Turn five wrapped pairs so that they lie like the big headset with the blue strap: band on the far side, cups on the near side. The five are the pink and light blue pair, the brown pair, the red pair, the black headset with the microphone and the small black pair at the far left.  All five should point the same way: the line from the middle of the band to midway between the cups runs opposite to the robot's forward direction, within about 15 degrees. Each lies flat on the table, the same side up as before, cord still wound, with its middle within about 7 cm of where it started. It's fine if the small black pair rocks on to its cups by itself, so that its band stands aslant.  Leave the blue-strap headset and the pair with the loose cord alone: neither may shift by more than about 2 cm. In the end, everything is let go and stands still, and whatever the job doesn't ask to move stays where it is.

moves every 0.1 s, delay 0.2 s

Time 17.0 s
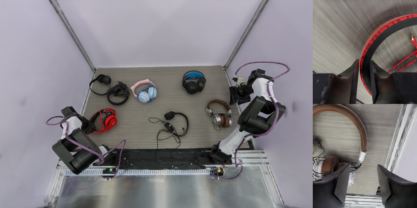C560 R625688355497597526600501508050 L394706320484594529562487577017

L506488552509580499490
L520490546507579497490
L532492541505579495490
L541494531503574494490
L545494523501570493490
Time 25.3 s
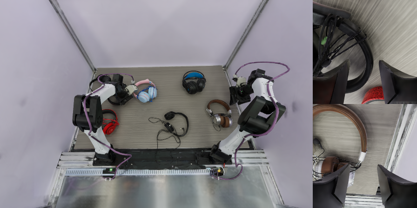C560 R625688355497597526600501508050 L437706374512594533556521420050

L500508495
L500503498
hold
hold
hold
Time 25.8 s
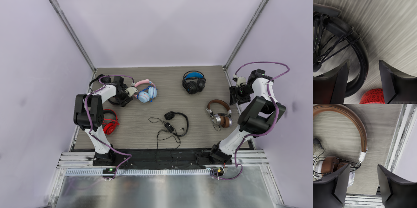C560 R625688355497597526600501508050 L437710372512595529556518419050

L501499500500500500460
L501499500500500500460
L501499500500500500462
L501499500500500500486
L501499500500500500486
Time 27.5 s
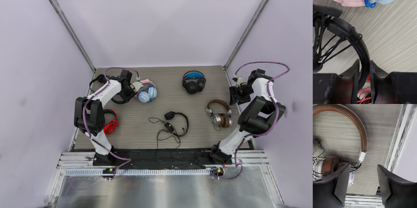C560 R625688355497597526600501508050 L453693366506596528568516429015

L549486473503430503490
L532499479502440504490
L518506482501450505490
L500512489502466505490
L492515498503477505490
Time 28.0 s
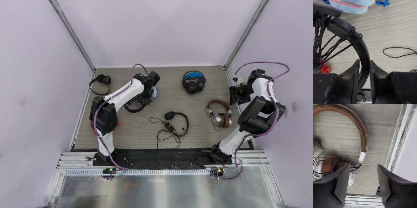C560 R625688355497597526600501508050 L481687354489596527597516482015

L489523503504487504490
L488532504503492505490
L490535506504495504490
L493533509505496503490
L494525510505497503490
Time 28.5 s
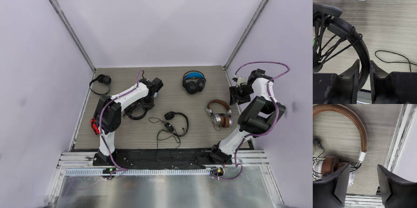C560 R625688355497597526600501508050 L481696350482596521598518503015

L494518511505497503490
L493510510505497503490
L492504509504497504490
L490501507503497504490
L490499506503497505490
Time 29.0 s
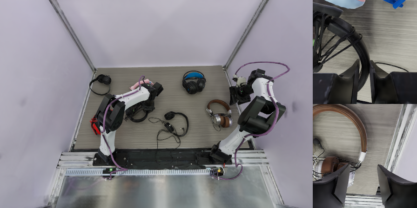C560 R625688355497597526600501508050 L482705350482596522598517504015

L490499506503497505490
L490499505503498505490
L491499504502498504490
L493499503501499503490
L495500502
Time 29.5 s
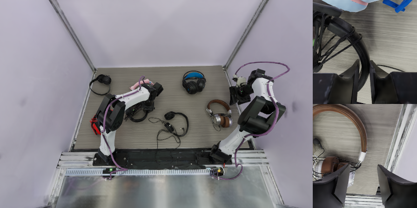C560 R625688355497597526600501508050 L481706351480595524598519505015

L497500501
hold
hold
hold
hold
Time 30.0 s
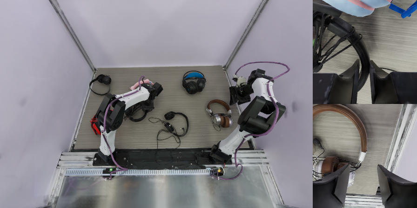C560 R625688355497597526600501508050 L480706352478594525598521506015

L501501500
L501503500
L501506500
L501510500
L500512499
L500512498
L500510498500501500536
L500506499500501500536
L500505499500501500533
L502505498
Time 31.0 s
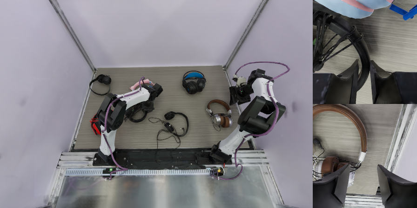C560 R625688355497597526600501508050 L479708352477594525597522506032

L502505498
L502504498
L503503498
L503502498
L502502498
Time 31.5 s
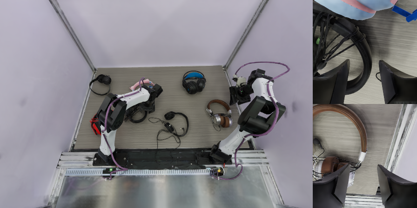C560 R625688355497597526600501508050 L479709352477594526597522507050

L502502498
L502501498
L502500498
hold
hold
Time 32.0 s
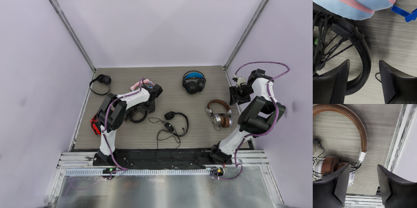C560 R625688355497597526600501508050 L479709352478594526597521507050

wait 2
L500494500
L502489499
L504478499
L507467500
L505456505502499498500
L501449508503499497500
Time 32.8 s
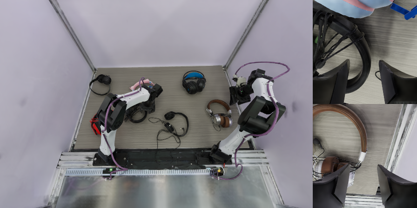C560 R625688355497597526600501508050 L480707352478594525598521506050

L488445521506498494500
L478441534509497491500
L467442549513496489500
L463444558516496489500
L465457559519498490500
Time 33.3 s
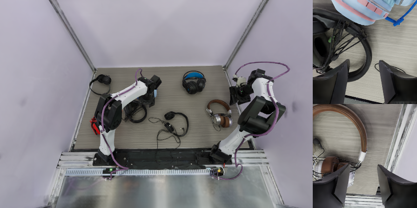C560 R625688355497597526600501508050 L478695359482594528598516509050

L470467561521500490500
L472480564523501490500
L472488568525501491500
L474498566525501493500
L478505563525501495500
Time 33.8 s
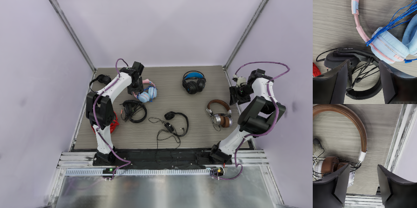C560 R625688355497597526600501508050 L462688380488590541598505518050

L488505551521501496500
L495505540517501497500
L501499528512502498500
L503494520509501498500
L502491515507501498500
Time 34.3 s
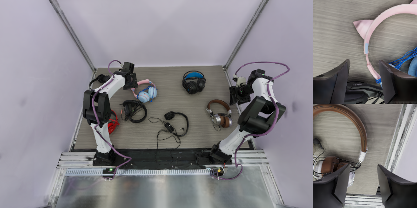C560 R625688355497597526600501508050 L453693395491582557598497519050

L501492512506500498500
L501493510505500498500
L501493510505500499500
L500494508504500499500
L500495506503500499500
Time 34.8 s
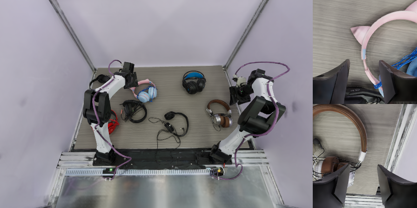C560 R625688355497597526600501508050 L454693397493580560598496518050

L500497504
L500498502
hold
hold
hold
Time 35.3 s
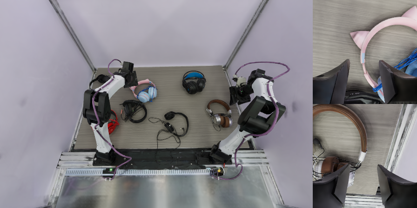C560 R625688355497597526600501508050 L454692399493578563598494518050

L499509501
L498520502
L498533504500499500500
L498546505
L499545506
L500538508
L500524508
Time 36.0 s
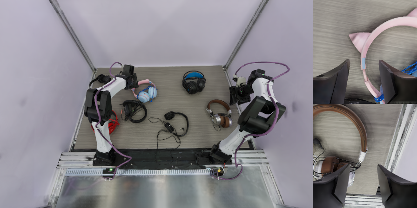C560 R625688355497597526600501508050 L454700400493578562598494518050

L500515507
L499508504
L499506501
L499506499
L499506498
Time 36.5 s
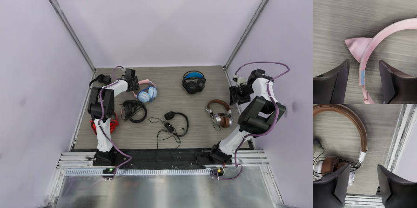C560 R625688355497597526600501508050 L454708403493577563598494518050

L499507497
L499507497
L499505497
L499502499
hold
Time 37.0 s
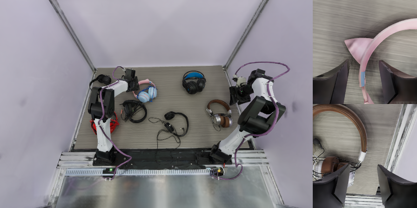C560 R625688355497597526600501508050 L454709403493577563598494518050

hold
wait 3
L500499500500500500460
L500499500500499500460
L500499500500499500462
L500499500500499500484
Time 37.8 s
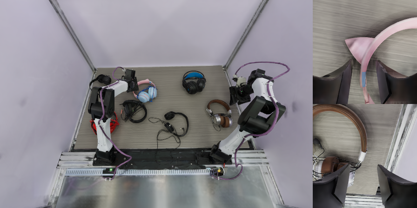C560 R625688355497597526600501508050 L453710402493578563598494518028

L501499500500499500485
L501499500500500500485
L500494500
L500488500
L500477500
L501465500
L501455502
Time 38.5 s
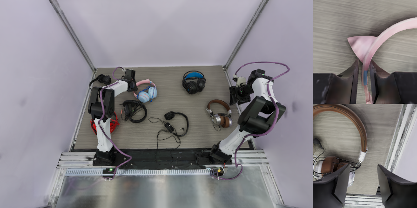C560 R625688355497597526600501508050 L453710402493578562598494518017

L502446504503500499490
L503446509505503499486
L505448513506507498487
L511455526506519498488
L516461537506530497488
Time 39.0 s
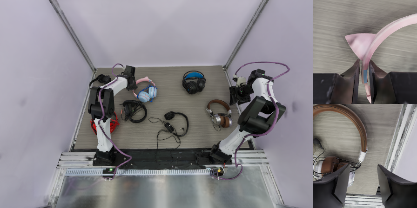C560 R625688355497597526600501508050 L453704402492581558598497518013

L522471545506538496490
L527489542503543497490
L527506527499539498490
L526512516498534498490
L521511504499523497490
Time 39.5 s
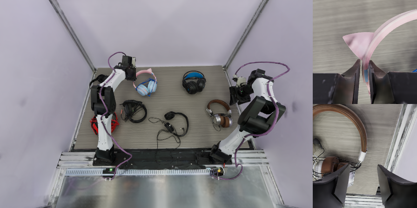C560 R625688355497597526600501508050 L456695417511577562599496487012

L515507500501515496490
L511501501503509496490
L509502502503506496490
L507499501503505497490
L507498501502504497490
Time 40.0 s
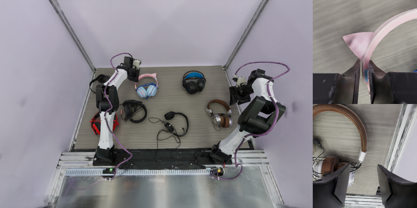C560 R625688355497597526600501508050 L460703419524580556594495467012

L507496501502504497490
L507495501502504497490
L507495501502504497490
L507495501502504497490
L506495501502503498490
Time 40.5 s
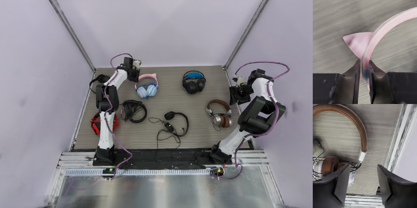C560 R625688355497597526600501508050 L460704420525579556594495466012

L505496500502502498490
L503495500
L501495500
L500493500
L499492500
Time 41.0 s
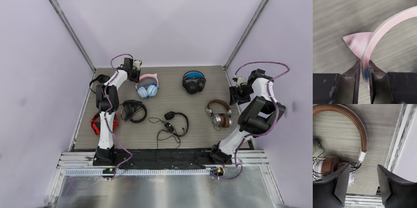C560 R625688355497597526600501508050 L462705420528578556593493463011

L499492500
L499495501501501501490
L500497501501503501490
L500502501501506500490
L500506501501508500490
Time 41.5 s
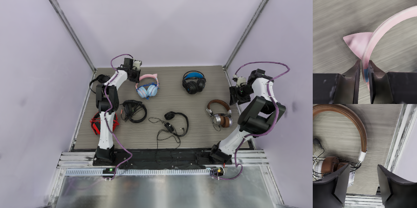C560 R625688355497597526600501508050 L462705420529578556592493463011

L499511500500508500490
L498516500500507501490
L497518500499504501490
L496520500499503501490
L496519500498502502540
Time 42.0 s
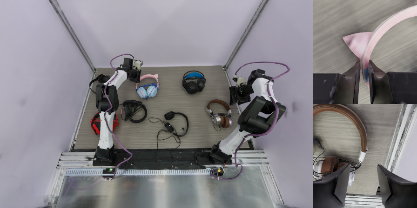C560 R625688355497597526600501508050 L463705420534577555589492456011

L496519500498501502540
L496517500498500502534
L496517500
L496518499
L496518499497500501500
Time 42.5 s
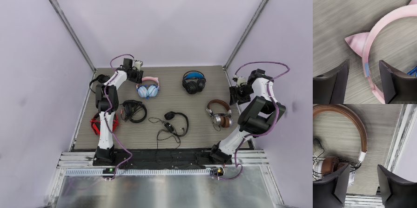C560 R625688355497597526600501508050 L463705420535576555589493454050

L496517499497500501500
L496516499497500501500
L497514499
L499507499
hold
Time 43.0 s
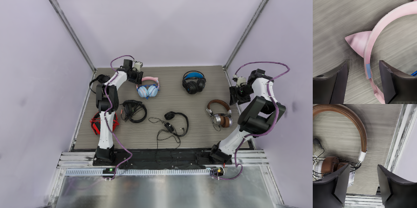C560 R625688355497597526600501508050 L462709420534577554589493454050

L501496501
L501496501
L501496501
L501496501
L501496501
L501496501
L501496501
L501496501
L501496500
L500497500
hold
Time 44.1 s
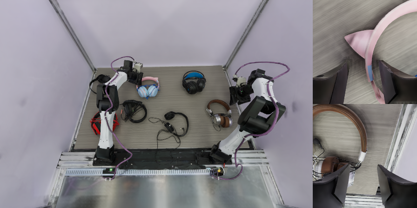C560 R625688355497597526600501508050 L462710420534578553589493454050

L500498499
L500498499
hold
L500498500
hold
L500498500
L500498500
L500498500
L499492500
L498487499
L497476497
L496466496
L494459496
L493455496
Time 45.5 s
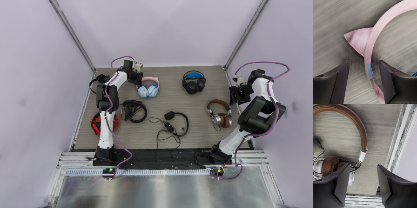C560 R625688355497597526600501508050 L462710419534579551589492454050

L488462495500494499500
L484473493497488498500
L471481487490473497500
L458484481485460495500
L444482476482445494500
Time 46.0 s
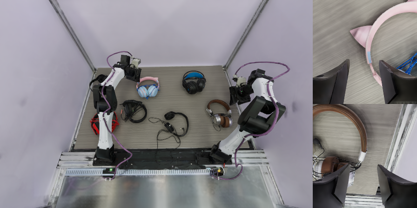C560 R625688355497597526600501508050 L459698417532579553590491458050

L435477473482435493500
L431476471485428494500
L431478469487425496500
L432484467490424498500
L432489465492424500500
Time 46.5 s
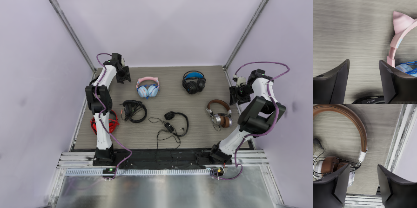C560 R625688355497597526600501508050 L440694410505588547596483522050

L431493465496424502500
L430495464498424505500
L430497463502426509500
L431500461503429512500
L440502464504439513500
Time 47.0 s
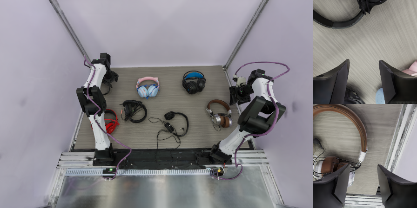C560 R625688355497597526600501508050 L417690400472591529546486588050

L447502468505448514500
L461501474503463512500
L473499479502474510500
L483497484500484508500
L488498486499490506500
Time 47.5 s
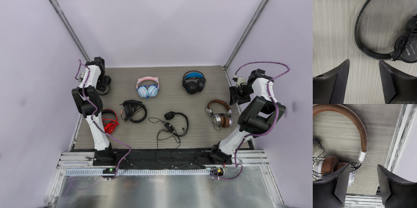C560 R625688355497597526600501508050 L400691393451587509488482598050

L490499486498493505500
L491499487497495505500
L491499487497495505500
L492498489497496504500
L494499491498498503500
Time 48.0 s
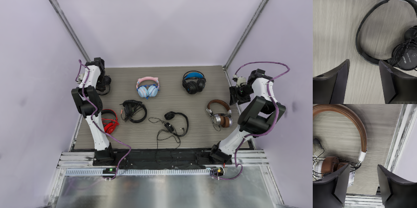C560 R625688355497597526600501508050 L398691392447585507480480596050

L496499494
L499500497
hold
L501501502
L501501502
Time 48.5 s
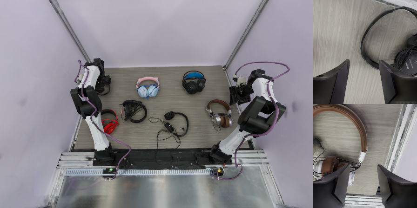C560 R625688355497597526600501508050 L396690389444583503477481596050

L501501502
L501501502
L501501502
L501501502
L501501502
L501501502
L493511502500504499500
L486520501500507499500
L481533502499509499500
L480538505501509499500
L486533513503508499500
L492531516504506499500
